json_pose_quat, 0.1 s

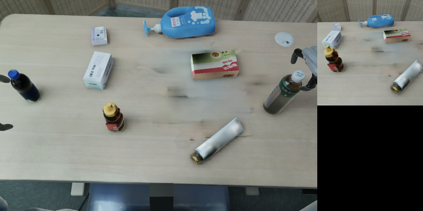R 437 -371 211, 10 41 -91, 95 23 20, 71, tips -46 78 125, -60 139 133, -60 81 85, -71 68 75, -75 71 47. L 285 391 256, 43 -38 -82, 90 14 41, 99, tips -9 65 137, 0 155 137, 8 93 80, 28 73 79, 49 83 86. Camera 11 7 834, 45 2 -89, 4 -100 0
{"right": {"position": [0.437, -0.371, 0.211], "rotation": [0.086, -0.590, -0.779, -0.196], "gripper": 0.071, "thumb": [-0.046, 0.078, 0.125], "index": [-0.060, 0.139, 0.133], "middle": [-0.060, 0.081, 0.085], "ring": [-0.071, 0.068, 0.075], "little": [-0.075, 0.071, 0.047]}, "left": {"position": [0.285, 0.391, 0.256], "rotation": [0.300, 0.655, 0.693, 0.009], "gripper": 0.099, "thumb": [-0.009, 0.065, 0.137], "index": [0.000, 0.155, 0.137], "middle": [0.008, 0.093, 0.080], "ring": [0.028, 0.073, 0.079], "little": [0.049, 0.083, 0.086]}}

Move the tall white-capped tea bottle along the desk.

{"right": {"position": [0.437, -0.372, 0.204], "rotation": [0.086, -0.590, -0.778, -0.196]}}
